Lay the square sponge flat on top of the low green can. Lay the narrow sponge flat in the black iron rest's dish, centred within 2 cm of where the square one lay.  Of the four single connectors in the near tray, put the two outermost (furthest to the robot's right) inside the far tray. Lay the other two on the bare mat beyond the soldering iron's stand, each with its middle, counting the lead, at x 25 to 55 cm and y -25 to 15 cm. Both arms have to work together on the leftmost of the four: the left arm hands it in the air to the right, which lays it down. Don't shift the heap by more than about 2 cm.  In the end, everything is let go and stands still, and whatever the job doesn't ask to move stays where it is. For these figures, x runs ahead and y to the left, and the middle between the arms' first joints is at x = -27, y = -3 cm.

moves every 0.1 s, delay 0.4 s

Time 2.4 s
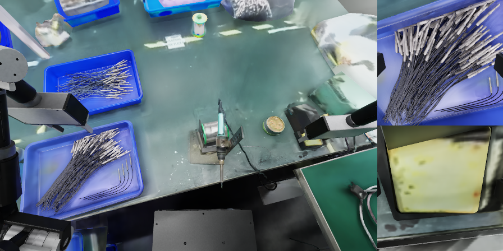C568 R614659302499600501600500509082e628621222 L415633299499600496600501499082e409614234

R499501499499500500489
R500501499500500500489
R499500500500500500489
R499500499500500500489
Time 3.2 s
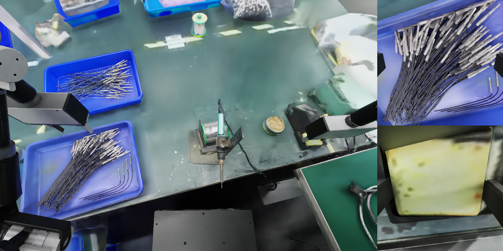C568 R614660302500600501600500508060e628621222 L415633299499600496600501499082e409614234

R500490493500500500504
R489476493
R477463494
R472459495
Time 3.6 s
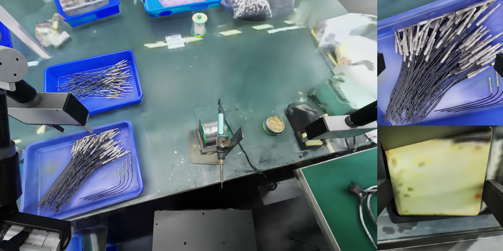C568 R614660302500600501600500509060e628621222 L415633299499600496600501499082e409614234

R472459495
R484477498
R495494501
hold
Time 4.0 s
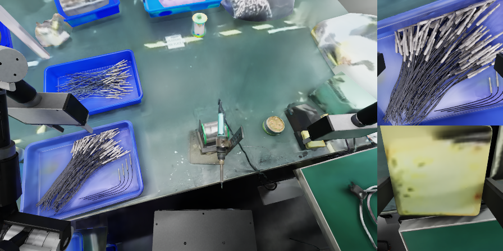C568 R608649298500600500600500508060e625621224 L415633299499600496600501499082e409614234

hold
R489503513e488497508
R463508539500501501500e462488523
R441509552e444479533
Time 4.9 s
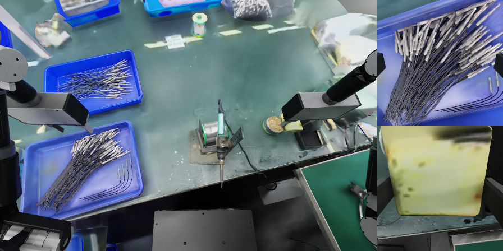C568 R586644312500600501600500508060e607614237 L415633299499600496600501499082e409614234

hold
R499505500
R499510500
R500511500
R500512500
R500512499
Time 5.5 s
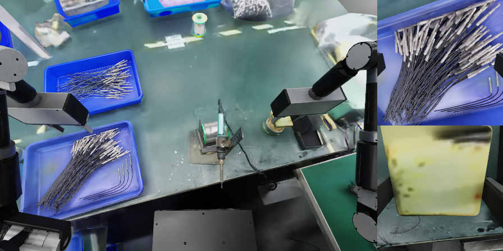C568 R582644315500600501600500509060e602612239 L415633299499600496600501499082e409614234

R500512499
R501512499
R500511499
R500509499
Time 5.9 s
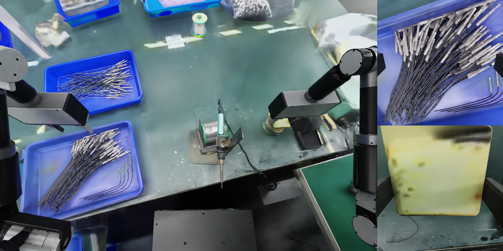C568 R582649315500600501600500509060e602613237 L415633299499600496600501499082e409614234

R500507500
R500504500500500500514
R500501499500500500514
hold
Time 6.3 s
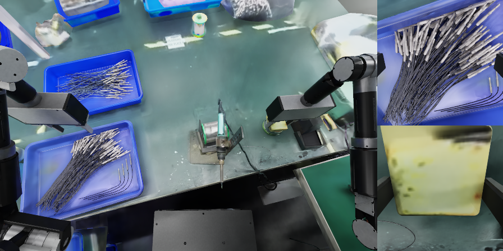C568 R582653315500600501600500509060e603614235 L415633299499600496600501499082e409614234

hold
hold
hold
R500490500
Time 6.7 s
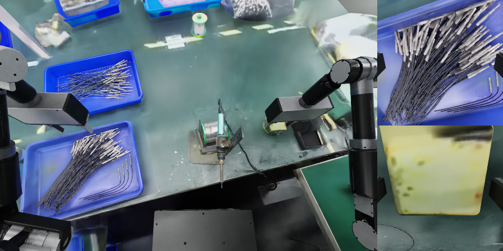C568 R582655315500600501600500509074e603614235 L415633299499600496600501499082e409614234

R500480500
R511474503504495499494
R521471504508490498494
R525471503510489497489
R526472503510489497489
R516485501506494498489
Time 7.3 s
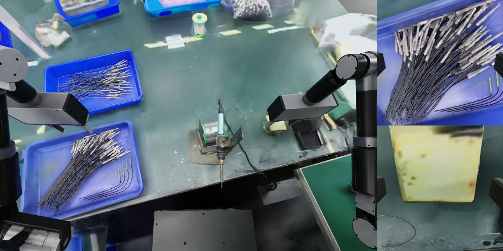C568 R583650314500600502599500511072e604614236 L415633299499600496600501499082e409614234

R505496500502499499489
R500500500500500500489
R500500500500500500489
R500500500500500500492
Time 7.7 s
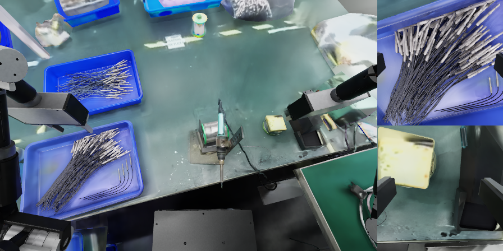C568 R592638316502599515597494525057e611615236 L415633299499600496600501499082e409614234

hold
hold
hold
hold
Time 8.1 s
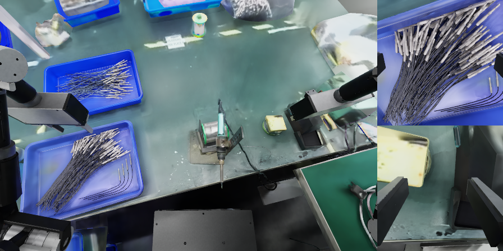C568 R593638316502599516596493526040e613616235 L415633299499600496600501499082e409614234

R527507500503500498500e517506490
R586518497510500494500e555517463
R627517488514500488500e581518442
R607508483510500487500e568509449
R546501489503500493500e529501478
R510501496
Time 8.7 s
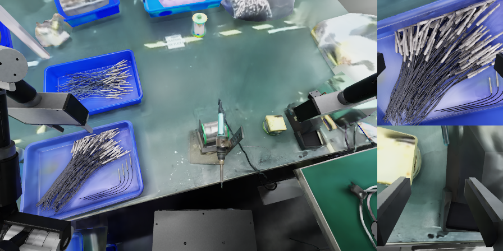C568 R602640316504598521596490527038e618617231 L415633299499600496600501499082e409614234

hold
hold
hold
R502512505498497499500e500500501
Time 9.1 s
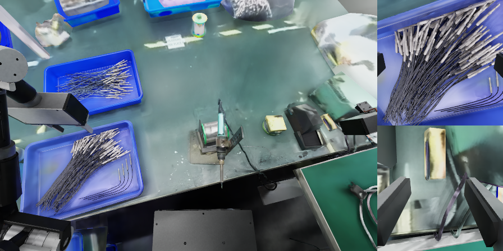C568 R636642313517593533594475524038e640621216 L415633299499600496600501499082e409614234

R506535511493492497500e499499504
R507540510492491497500e498499505
R503519505496496499500e499500502
R500504500
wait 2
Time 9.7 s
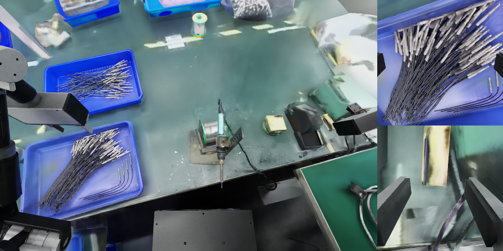C568 R638651316517594528591474533038e640621217 L415633299499600496600501499082e409614234

hold
R500504502
R502508503
R502509503
R501509503
R502510502
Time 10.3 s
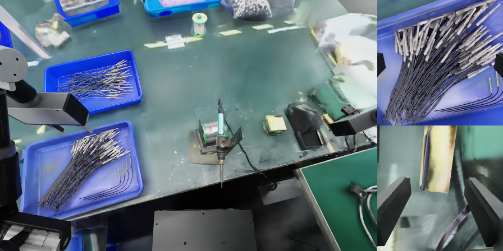C568 R638654317517595526590474536038e640621217 L415633299499600496600501499082e409614234

R502509502
R501508501
R501507501
R500503500500500500495
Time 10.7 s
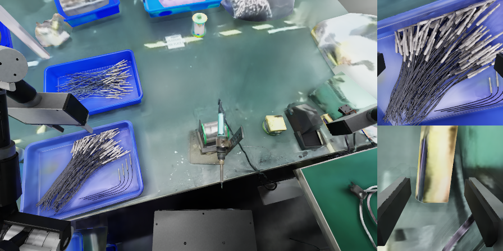C568 R639658318517595527590474535038e640621217 L415633299499600496600501499082e409614234

R500500500500500500495
R500500500500500500489
R500501500500500500489
R500500500500500500489
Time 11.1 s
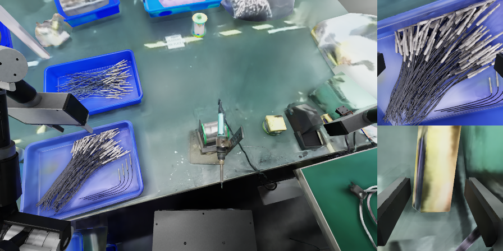C568 R639661319517595527590474535036e640621217 L415633299499600496600501499082e409614234

R500500500500500500489
R500500500500500500489
R500500500500500500489
R500500500500500500489
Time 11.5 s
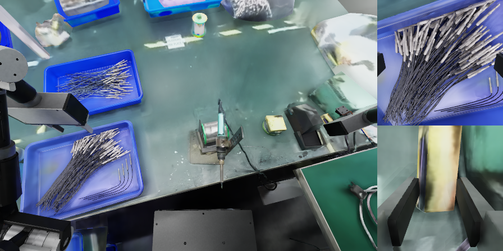C568 R639661319517595527590474535025e640621217 L415633299499600496600501499082e409614234

R500500500500500500490
R500500500500500500495
R500500500500500500495
R498490497500500500495
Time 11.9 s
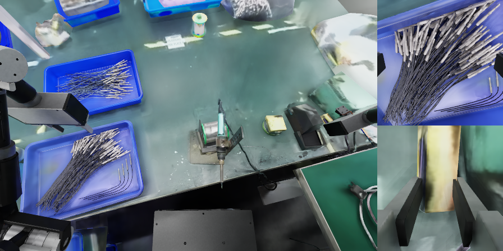C568 R639661319517595527590474535020e640621217 L415633299499600496600501499082e409614234

R496479494500500500505
R495471487500492500500
R493467481500484501500
R494466478500483501500
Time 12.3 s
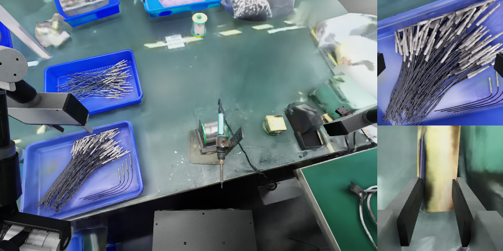C568 R639660318517595526590474535019e640621216 L415633299499600496600501499082e409614234

R495466478500483500500
R499481488500491499500
R501495498
hold
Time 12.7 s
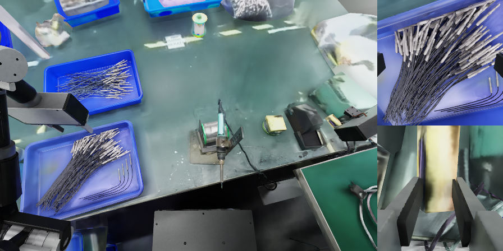C568 R635648312511595528583476550019e643621216 L415633299499600496600501499082e409614234

hold
hold
R498499501500496500500e504499501
R492499503500487500500e512496502
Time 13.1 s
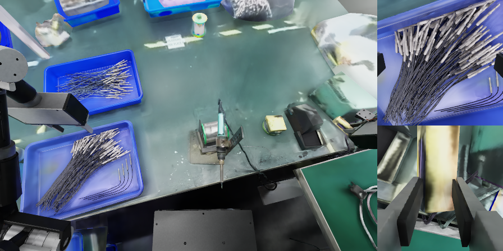C568 R635641307509595529577475559019e648620215 L415633299499600496600501499082e409614234

R485499504499477500500e522492503
R481499501499469499500e530487505
R480500497499464499500e536484504
R481502491497464500500e536482503
R486502487497466500500e535481502
R490503484497471501500e532482499
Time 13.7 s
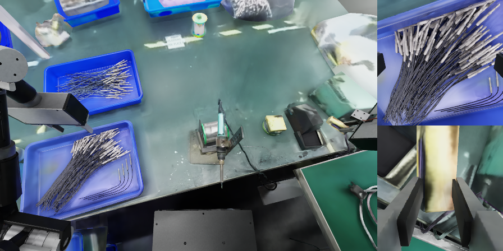C568 R629641308500595530559476577019e654617216 L415633299499600496600501499082e409614234

R494502486498479502500e524485499
R499501491499487501500e515491498
R501501496499495500500e506496500
hold
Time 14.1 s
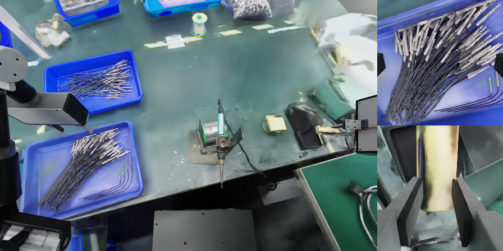C568 R620641303485596523510479597019e668610217 L415633299499600496600501499082e409614234

hold
hold
hold
R499505501
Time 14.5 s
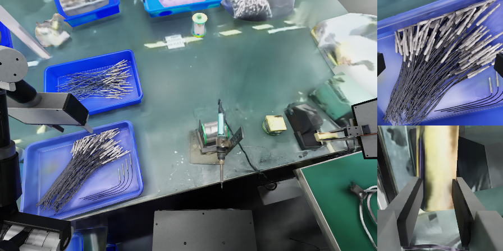C568 R619642300481596518494480598019e674606217 L415633299499600496600501499082e409614234

R498510502
R498512502
R497512501500500500505
R497511501
R498511501500500500505
